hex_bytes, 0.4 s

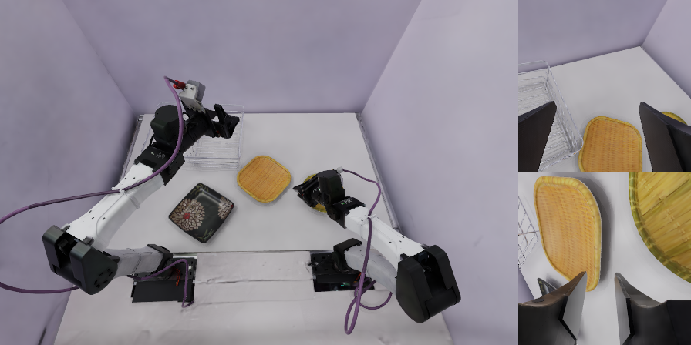R 170 771 389, -26 68 69, 58 68 -45, 31. L -98 490 500, 53 5 84, 82 -26 -51, 88. Camera 852, 2 85 52, 100 -2 0

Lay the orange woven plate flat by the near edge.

77982986F80A76C859A7A800800800800800800000
